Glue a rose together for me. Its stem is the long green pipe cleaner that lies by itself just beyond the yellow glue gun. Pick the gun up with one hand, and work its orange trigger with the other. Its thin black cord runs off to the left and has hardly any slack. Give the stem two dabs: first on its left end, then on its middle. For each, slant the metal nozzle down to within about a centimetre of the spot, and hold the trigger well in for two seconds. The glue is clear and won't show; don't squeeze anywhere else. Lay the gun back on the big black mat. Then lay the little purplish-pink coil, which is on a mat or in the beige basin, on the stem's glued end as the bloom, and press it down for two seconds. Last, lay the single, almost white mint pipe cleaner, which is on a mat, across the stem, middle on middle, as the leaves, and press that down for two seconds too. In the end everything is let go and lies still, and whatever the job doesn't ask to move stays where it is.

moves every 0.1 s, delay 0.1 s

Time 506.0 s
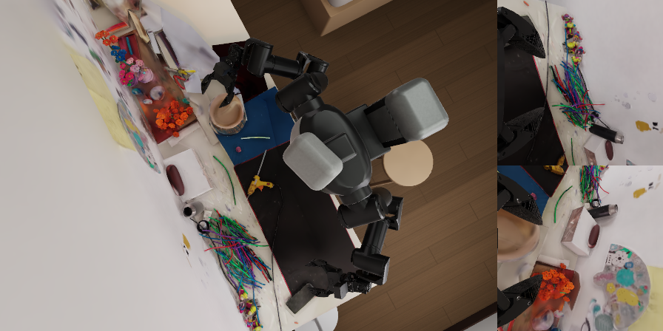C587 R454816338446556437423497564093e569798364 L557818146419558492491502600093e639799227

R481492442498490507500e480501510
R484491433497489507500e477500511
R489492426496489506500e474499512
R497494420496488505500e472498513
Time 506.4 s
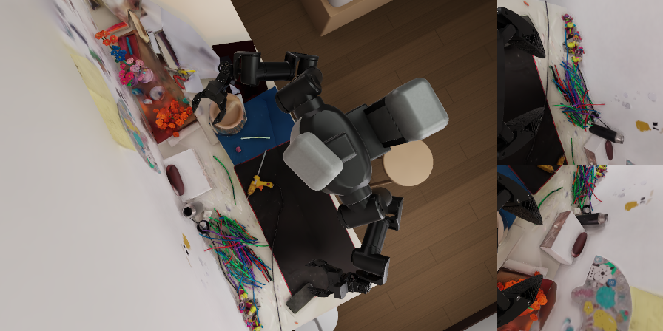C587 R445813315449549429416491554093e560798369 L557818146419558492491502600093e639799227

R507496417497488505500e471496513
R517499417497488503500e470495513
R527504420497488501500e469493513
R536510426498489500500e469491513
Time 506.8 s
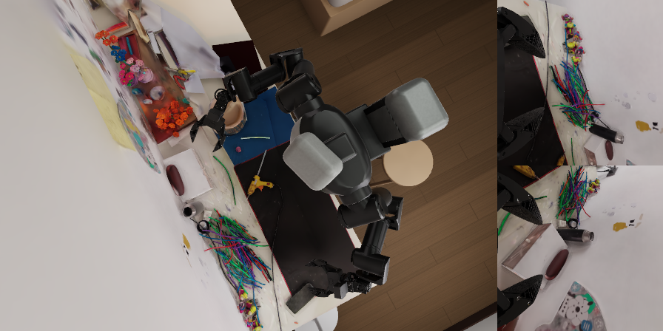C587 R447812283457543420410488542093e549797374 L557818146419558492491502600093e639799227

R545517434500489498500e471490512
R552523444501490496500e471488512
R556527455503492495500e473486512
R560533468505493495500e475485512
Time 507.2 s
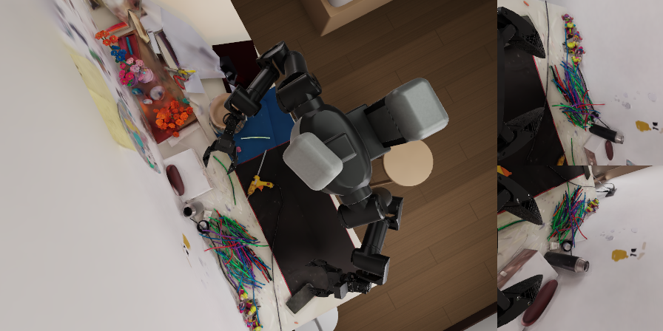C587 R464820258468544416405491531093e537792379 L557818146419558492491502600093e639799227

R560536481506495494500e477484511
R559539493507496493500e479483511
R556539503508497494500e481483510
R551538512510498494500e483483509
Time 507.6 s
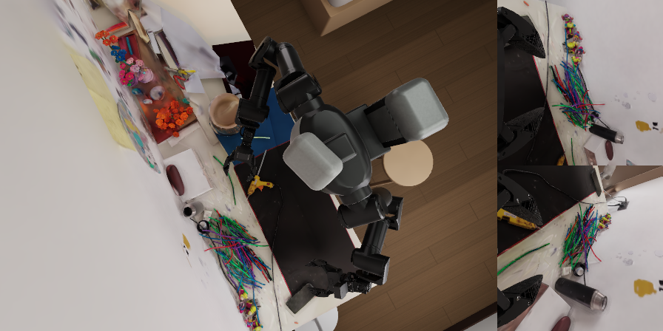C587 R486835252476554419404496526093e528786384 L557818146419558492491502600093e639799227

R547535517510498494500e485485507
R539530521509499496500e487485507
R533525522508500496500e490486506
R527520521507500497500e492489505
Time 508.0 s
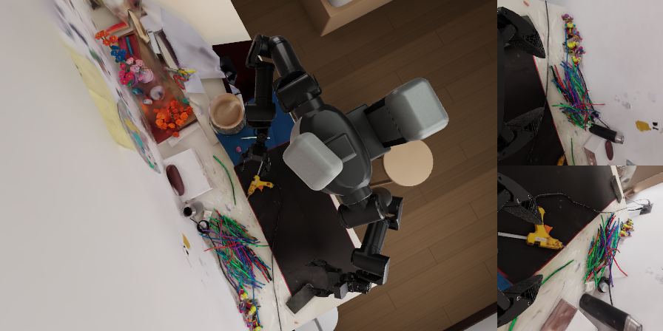C587 R503848259480566427403500526093e523780387 L557818146419558492491502600093e639799227

R519514516505500498500e494492503
R512508509503500499500e496496501
R504502503e498499500
hold
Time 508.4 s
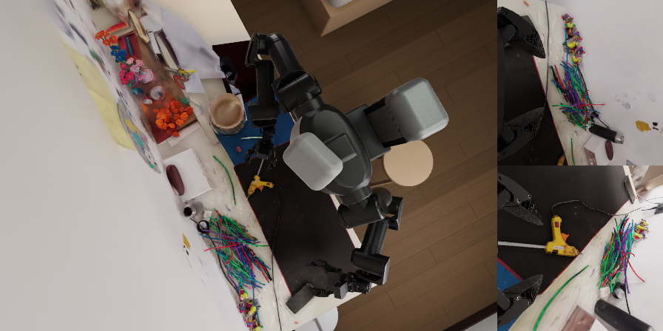C587 R510854265481571432404500526093e521777388 L557818146419558492491502600093e639799227

hold
hold
hold
R500510492500499499460
R499520484501499499460
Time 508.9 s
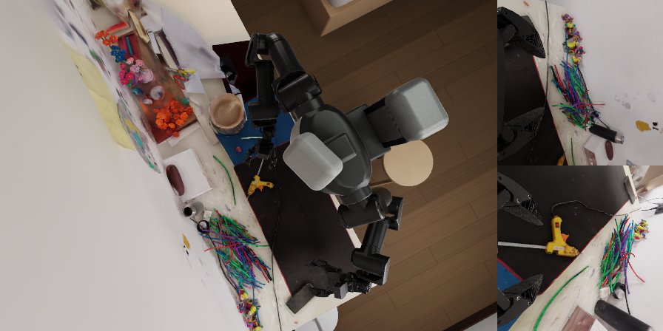C587 R510854264482571432403500526090e521778388 L557818146419558492491502600093e639799227

R498525482501500500461
R499524482500500500478
R500523488500500499493
R500519493
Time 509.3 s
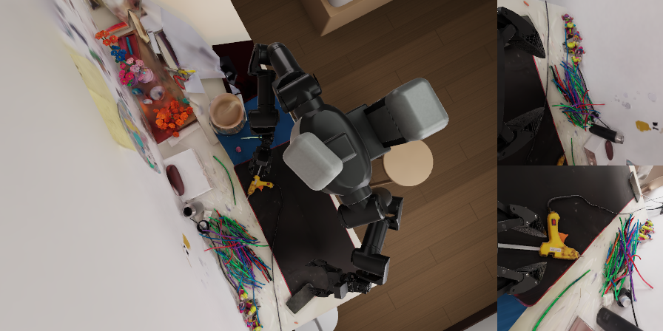C587 R509863258483571432403500525049e523787382 L557818146419558492491502600093e639799227

R499517495
R500516495
R500509497500500500460
R500503499500500500460
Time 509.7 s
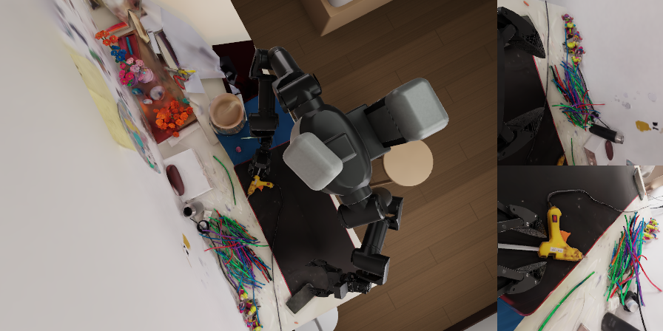C587 R509870256483571432403501525044e525790379 L557818146419558492491502600093e639799227

R500500499500500500462
R500501499500500500466
R500501499500500500466
R500500499500500500466
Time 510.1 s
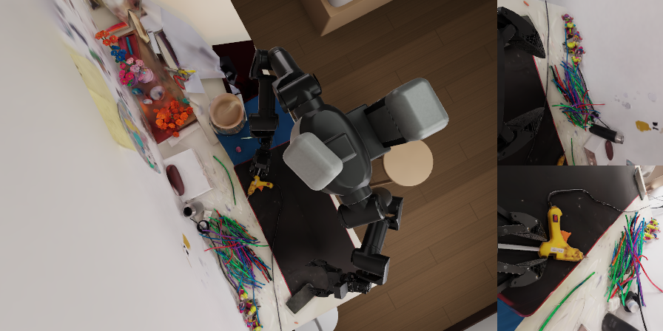C587 R509870256483571432403501525036e525790378 L557818146419558492491502600093e639799227

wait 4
R500494500 L495503510502502500500
R500488500 L489505520504503499500
R496480500502500499490 L480509535507505498500
R493476501505499499490 L475512545509507498500e512491499
R486476497508497499490 L471513552510509498500e513490495
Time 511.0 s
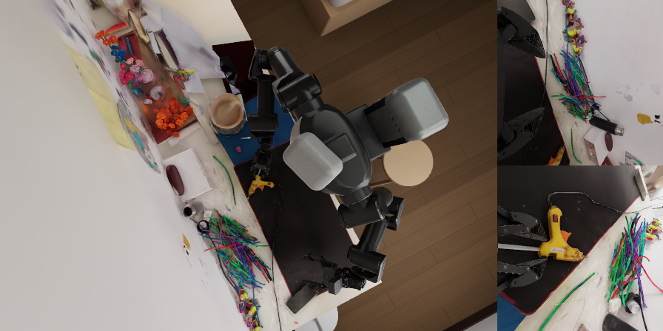C587 R510866257485574435403502525036e523791377 L551821156420560500496495600093e640798227

R482480495510497497490 L472515555511510496500
R477479491510497497490 L469514557511510497500
R476480491511497498490 L469513557511510498500
R475482490511497498490 L469513557511510498500
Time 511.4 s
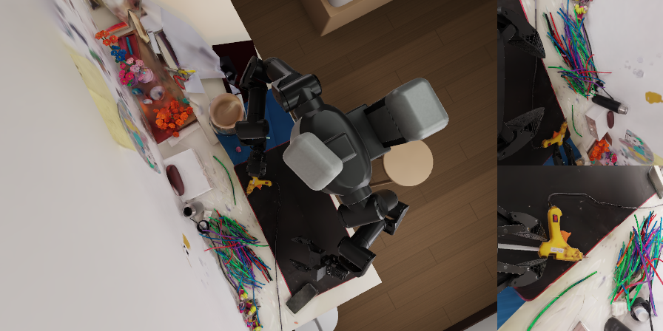C587 R506861258493584447402504520036e517795369 L541826175423562516506481598093e643797225

R476483488511497497490e457501447 L468513556511510498500e491506481
R476483488512498496490e435476456 L468512556511510498500e487508480
R474486493515496496490e431464455 L470512556511510497500
R472487494516496497490e439460454 L469513556512509498500
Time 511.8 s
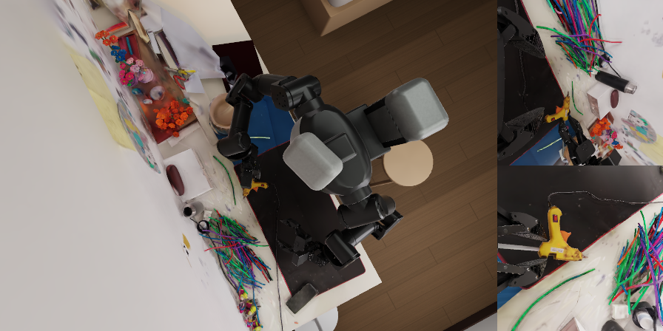C587 R500855254502593463402508515036e501796347 L528833200430560538518463591093e637800219

R472488492514497498490e452460457 L469512556512509498500
R480492493511498498490 L469514556511509498500
R484494495509498499490 L468514556511510498500
R490496497506498499490 L471520548510508498500
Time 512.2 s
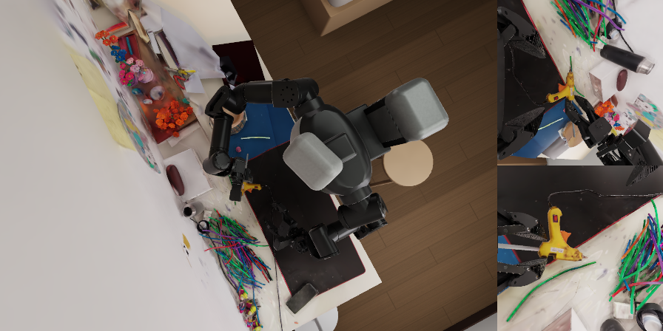C587 R492851252508598481401511513036e483782332 L516838222438555555527449582093e626806216

R493497497504499499490e485478489 L473524538508506499500
R497499499e487479497 L481521527506504499500e484505494
R494499502 L487515517504503499500e489502491
R497500503 L495509505
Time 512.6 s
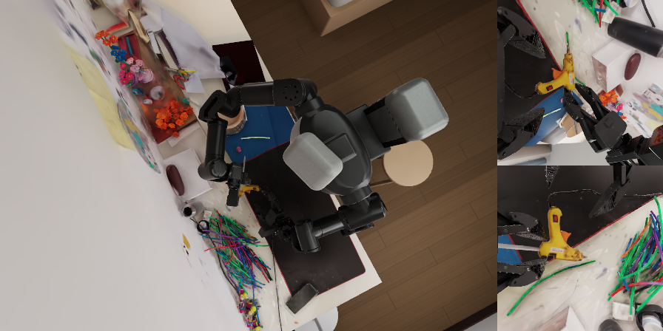C587 R490850250510599486401511512036e478775327 L506846236443550566532440573093e617809216

L498503502
hold
hold
R499502498 L495508503500501500492
R498504495 L490515507500501499492
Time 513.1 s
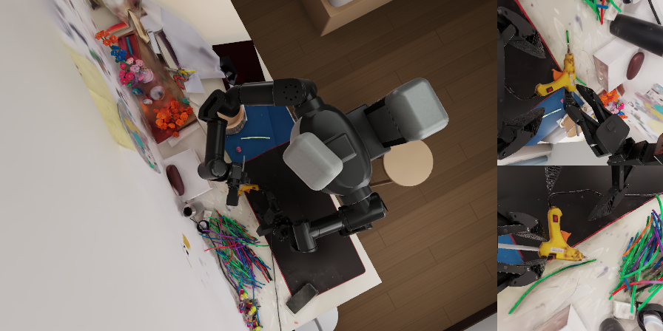C587 R489850251509599486401511512036e478775327 L505848237444549567533439572092e615810214

R499505493 L488518508500501499493
R501506493e494489495 L488515508
R501507493e492485496 L490515506
R495506496 L490513504e493501493
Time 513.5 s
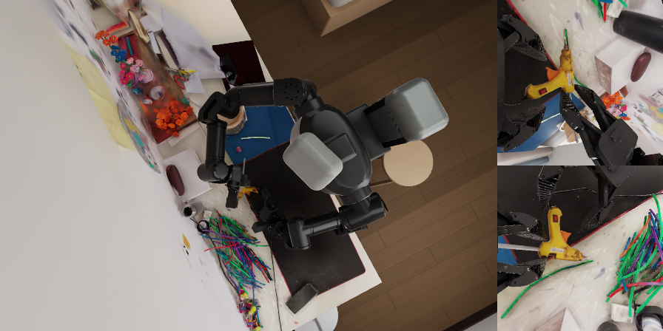C587 R489852248510598486402512512035e477774325 L501855240445550567533439572084e612810214

R496505496 L492510501e494500490
R499505494 L496509498
R500503496e495490497 L498505499
R501501499e495490499
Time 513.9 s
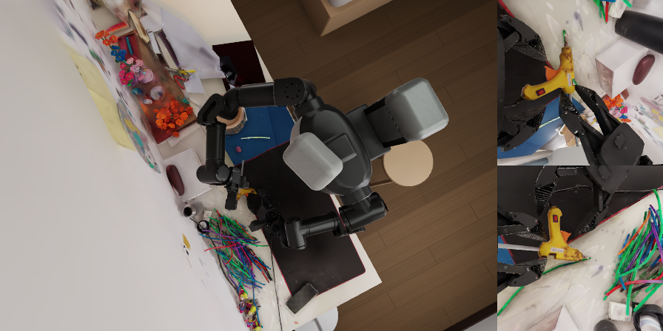C587 R488854246509599486401511512035e476772323 L498858240445550567533439572084e610811212

R497500502
hold
hold
hold
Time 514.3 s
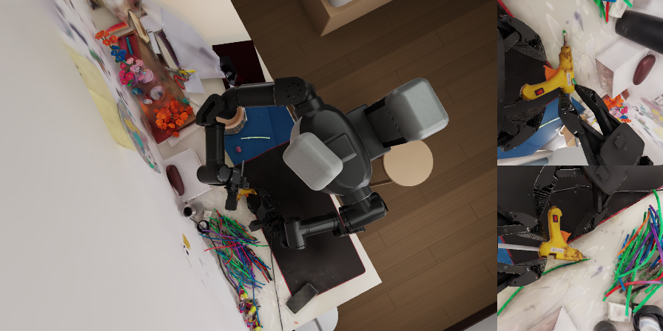C587 R488855246509599486401511512035e475770323 L498859240445550567533439572084e610811212

R500500500 L500500499500500499488
R501500500 L500500499500500499488
L501499499500500499474
Re494486500 L502499499500500499480
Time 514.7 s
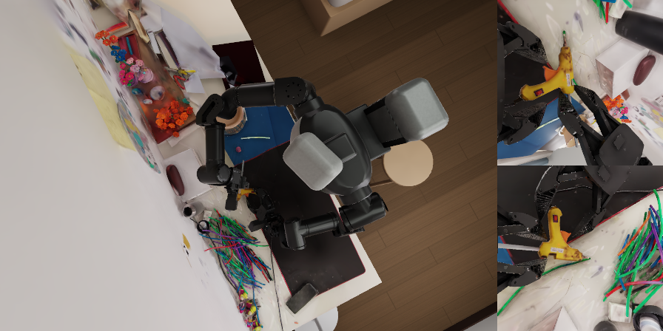C587 R488855246509599486401511512035e475769323 L498859240446550567532439572073e609811212

Re493483500 L501498498500500500472
L500496500501500501480
L500499499500500500485e503498493
R502500500 L501501499500499499490e502498493
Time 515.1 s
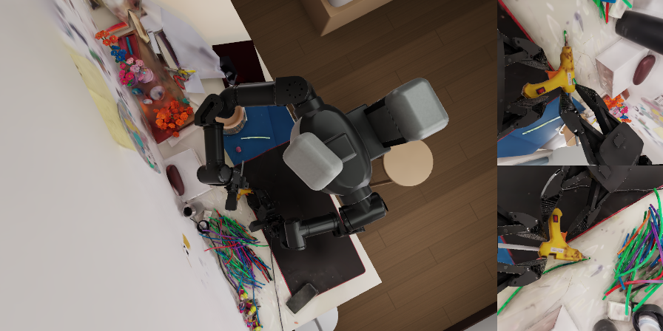C587 R487854246509599486401510512035e473766323 L498858240446550567532438572052e609810212

L500501499499500500490
L500500499499500500490
hold
hold
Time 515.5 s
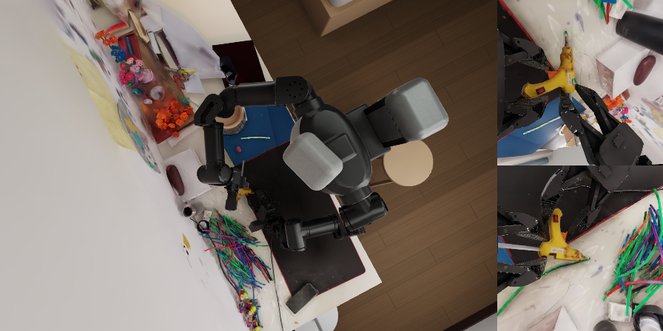C587 R488855246509599486401511512035e473766323 L499858240446550567532439572052e610810210

hold
hold
hold
hold
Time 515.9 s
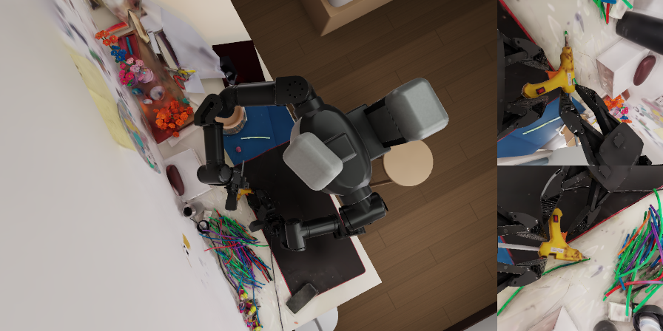C587 R488855246509599486401511512035e473765323 L499858240446551567532439572052e610810210

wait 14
L499501500500500500515
L499501501500500500515
L499501502501500500530
R497501500 L498500504501500501522
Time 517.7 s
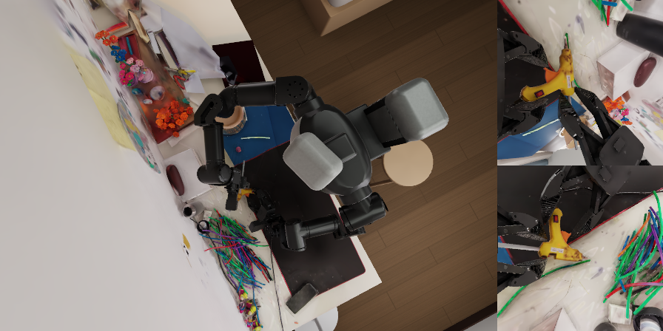C587 R489854246510598486401512512035e473765324 L498859239445551566531439573066e610810209

R499497507500504502490e496491509 L501495508501505501514
R501493513500509501490e495490519 L504491512501510500505e491496480
R503493524501514501490 L504491517501516500500
R505494528500519501490 L504493521500521500500
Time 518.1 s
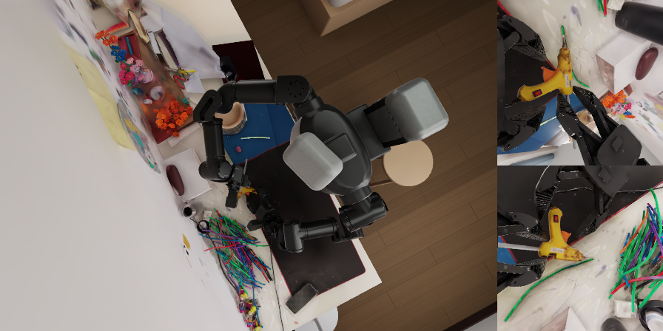C587 R490852249508599485403511521035e472763329 L499856242451550572539439569084e607809205

R510499531500521499490 L503498524500523501500
R511502531501522499490 L502502523500524501500
R510502528501521500490 L502504521500524499500
R509502525500520500490 L500503519499522500500
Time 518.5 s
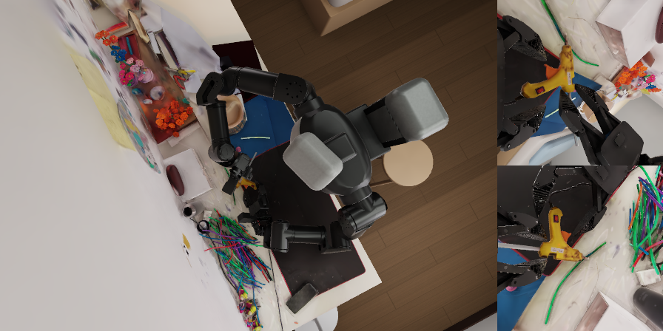C587 R492851260502599483414511551035e475765346 L500855251476548584559439552084e594806194

R506504521500516499490 L498505516499517500500
R505506518500512499490 L499507516500514499500
R501507514500509500490 L499508515500510499500
R500508514500506500490 L499508514500507500500
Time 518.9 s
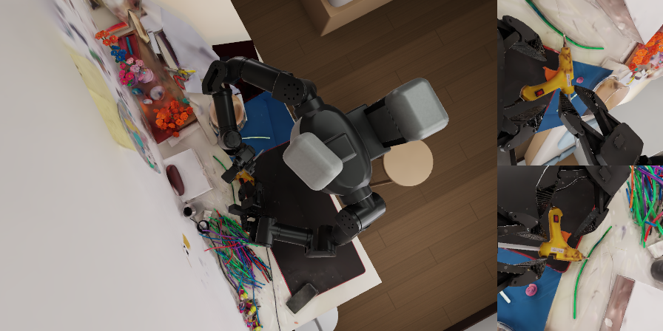C587 R494853268499598483428511568035e480766357 L499857257495549587570439538084e580803191

R499506508500503500490 L501505509500504500500
R500503503 L502502505
L502500502
L502500502
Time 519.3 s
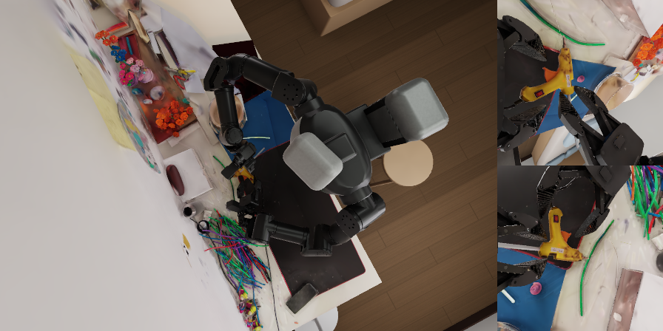C587 R495854270499598483430512571035e481766360 L498859259499550587572440535084e576802192

L502500502
L502500502
L501500502
hold
hold
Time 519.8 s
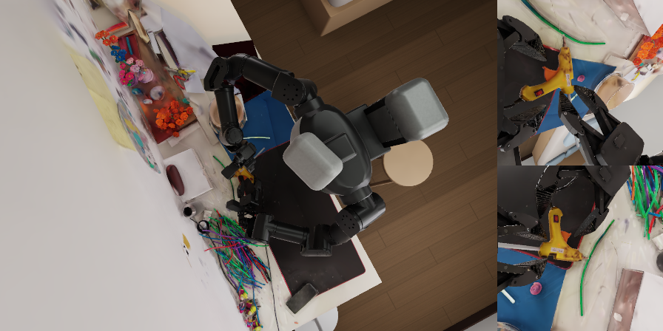C587 R495854270499598483430512571035e481766360 L499859259499550587572440535084e576802192

hold
hold
R499499501 L500500502500500499488
R498499502 L500500503500499498488
R499499502 L500499502501499499475
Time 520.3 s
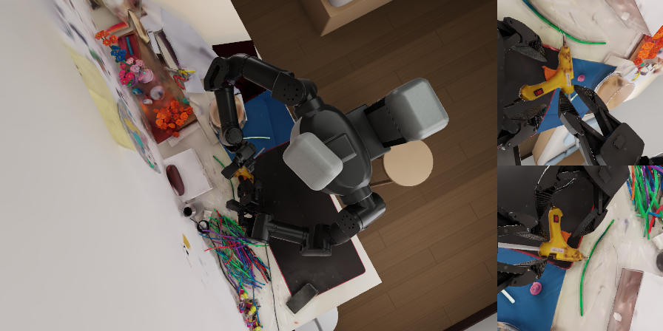C587 R494854270499598483430512571035e481766360 L499859260500550587571439535079e576802192

R500499502 L500498499501500500480
L500498498500500500472
L501497500501500500479
L500499500500500500485
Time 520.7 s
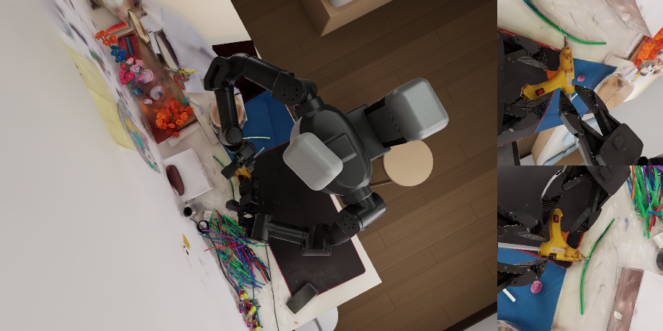C587 R494854271498599483430511571035e481766360 L499858260500549587570438535055e576802192

L500500499500500500489
L500500499500500500490
L500500499500500500490
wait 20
L500500501500500500515
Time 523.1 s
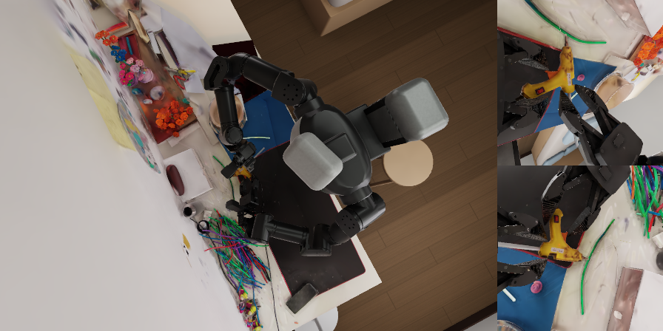C587 R494854271499599483430511571035e481766360 L499858260500549587570438535052e576802192

L500501502500500500515
L500501503500500500529
R497501501 L501499504501500500521
R497501501 L501494496501500500515
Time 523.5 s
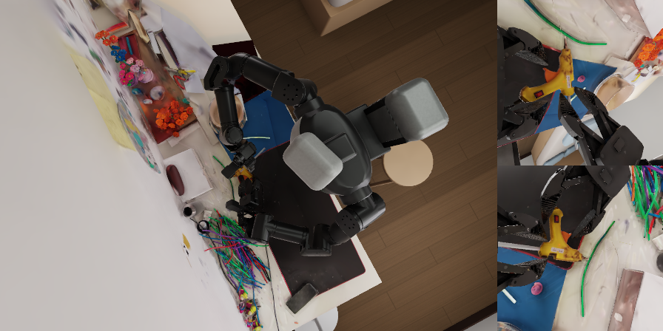C587 R495854270499598482430512571035e481766361 L499859259500550587570438536074e576802192

R497501501 L501489487501501500506
R502496500498497503490 L500483473
R506491499494494506490 L499479465
R515492497489490508490 L504481467500501501500
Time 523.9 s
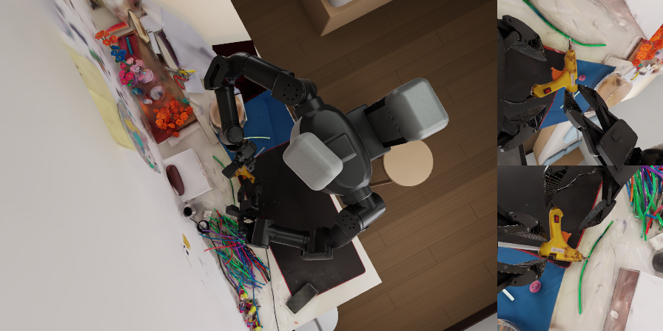C587 R494853270496598480428511568035e482766362 L499854252501549587570438534085e577800188

R519497495487487510490 L510485474500502501500
R525509492486486510490 L518482468500505500500
R526518489485485510490 L523477458500507500500
R526523489486484510490 L525475450500508500500
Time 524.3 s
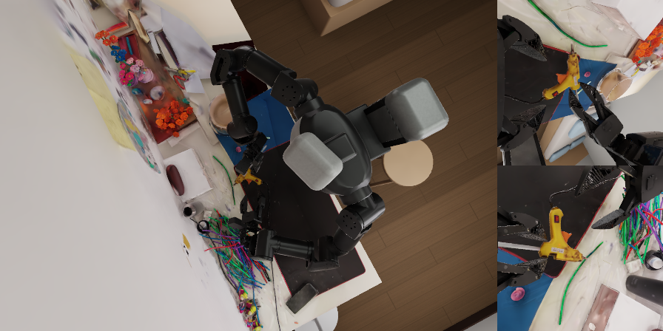C587 R499853265485590458414509551035e487767369 L505847238505549587572438531085e580795179

R524523487486485510490 L527474448500508500500
R520522487487487509490 L524476451499507500500
R518522488489488508490 L522478456499506500500
R513521491492491505490 L516484469500504500500
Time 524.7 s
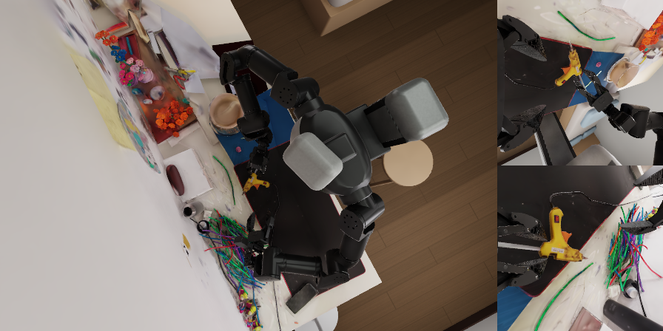C587 R506861258482575437405502530035e492772372 L515837218515549586575438522085e585785169

R510521495495494503490 L511490478500503500500e505479484
R505519498498498501490 L506495491e501481487
R505518500 L503499495
R503510499 L502500501
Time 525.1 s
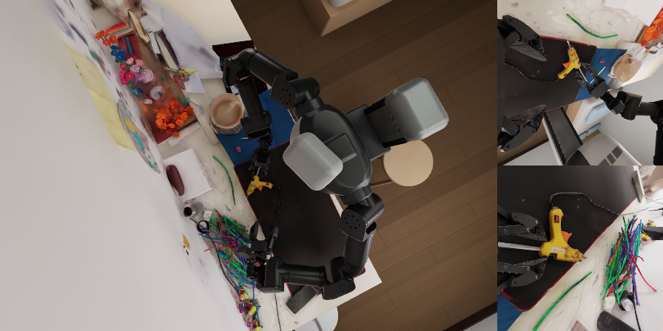C587 R508868256483570431403499523035e494776371 L518833210518550585576439520085e587779163

R503504500
R503501500
R503501500 L501499502
R503501500
R503501500
R503501501
